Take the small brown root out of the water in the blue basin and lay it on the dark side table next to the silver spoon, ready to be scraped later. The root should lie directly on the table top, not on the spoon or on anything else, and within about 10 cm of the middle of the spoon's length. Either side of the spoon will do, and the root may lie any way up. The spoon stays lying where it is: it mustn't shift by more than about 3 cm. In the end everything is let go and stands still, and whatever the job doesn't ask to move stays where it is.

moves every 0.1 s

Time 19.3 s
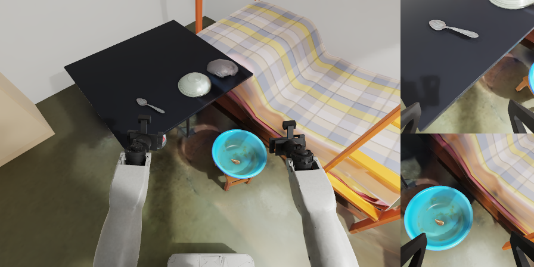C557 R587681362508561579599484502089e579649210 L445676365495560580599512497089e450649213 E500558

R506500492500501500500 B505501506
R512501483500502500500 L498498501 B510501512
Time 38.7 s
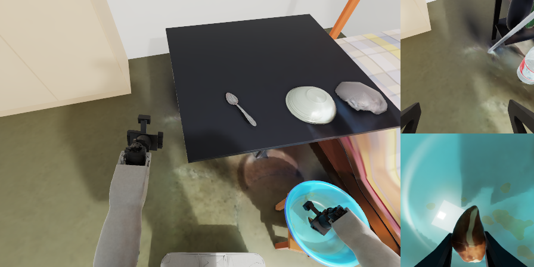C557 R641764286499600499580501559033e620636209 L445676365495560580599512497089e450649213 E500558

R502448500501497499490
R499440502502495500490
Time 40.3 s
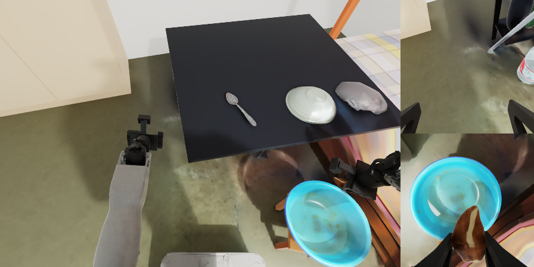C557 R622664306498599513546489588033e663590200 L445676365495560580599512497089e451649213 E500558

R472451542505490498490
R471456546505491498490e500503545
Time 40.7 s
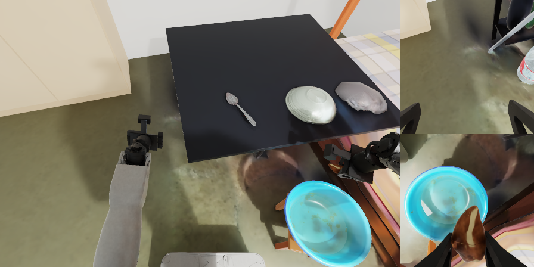C557 R616655314499599515539487591033e665589210 L445676365495560580599512497089e451649213 E500558

R453457563505489498490e482526568
R443457575504487498490e473535582
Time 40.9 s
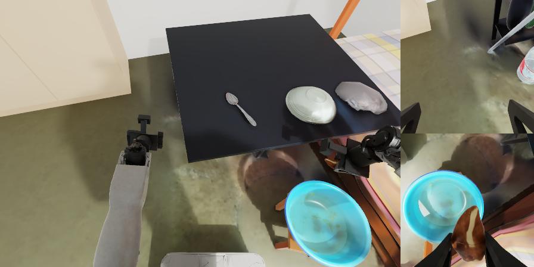C557 R612652318499599516536486592033e664590214 L445676365495560580599512497089e451649213 E500558

R433457585503485498490e463539597
R422460598501484497490e450542617
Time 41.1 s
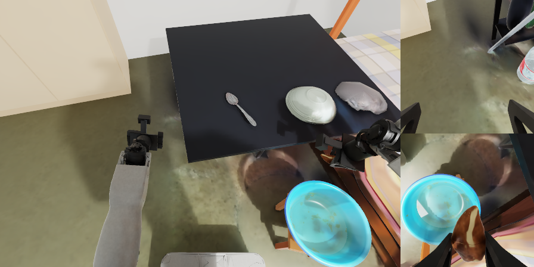C557 R609651322498599516534486593033e662593218 L445676365495560580599512497089e451649213 E500558

R409461612499482496490e438541636
R398464625497480496490e424538654
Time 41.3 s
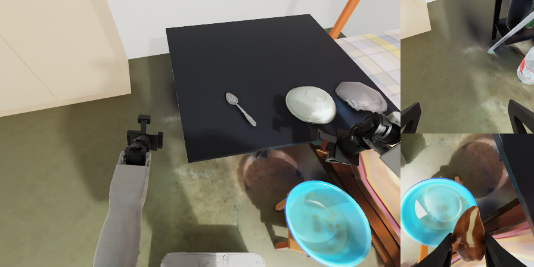C557 R606651326498599515533486593033e660596223 L445676365495560580599512497089e451649213 E500558

R386465637495478495490e410532671
R374468649493477495490e396524685
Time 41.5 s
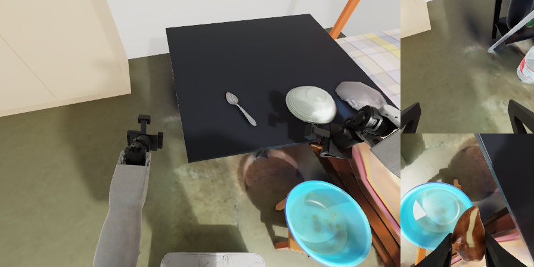C557 R603650331497599514531487594033e657599229 L445676365495561579599512497089e451649213 E500558

R363470661491476494490e380514697 Le500500499
R371468651491477494490e389503686
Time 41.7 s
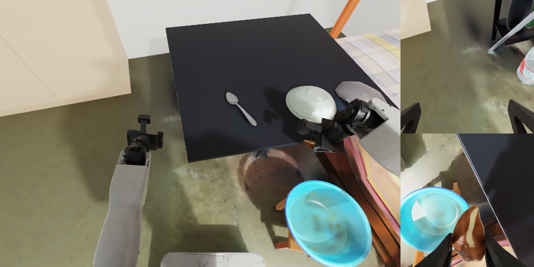C557 R599651336496599512529489595033e653603235 L445676365495560580599512497089e451649213 E500558

R363472660491478494490e375495693 L499498500
R356479667489479494490e361488697 L499498499e499502500
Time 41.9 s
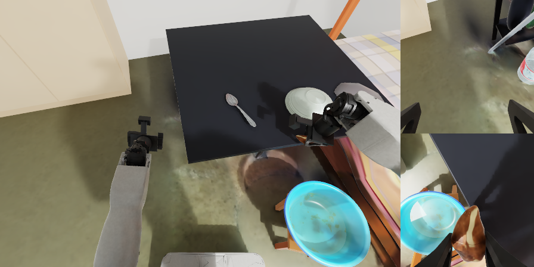C557 R594652343495599511527491596033e649606242 L444679365495560580599512497089e451650213 E500558

R365483654491480494490e372486683 L500497499e499508500
R366496649490482493490e369484675 Le499511500
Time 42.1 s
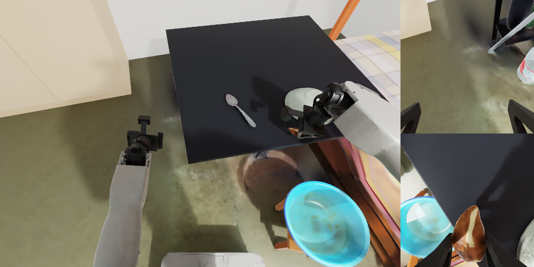C557 R588653350495599509525493597033e643607251 L444677365495560580599512497089e451649213 E500558

R368503643490483493490e365479666 L500506500e500510500
R379504633492484493490e373475652 L499505499e500509500
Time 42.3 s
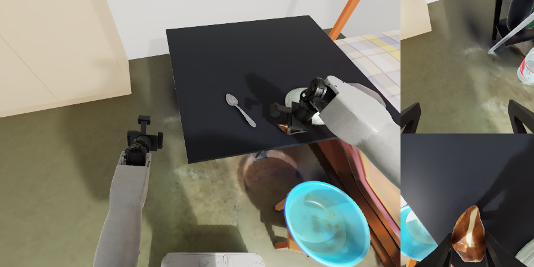C557 R582656357494600506522496597033e637609260 L444678365495560580599512497089e451649213 E500558

R390506622493486493490e381473637 Le499508500
R404502606495487493490e395472618
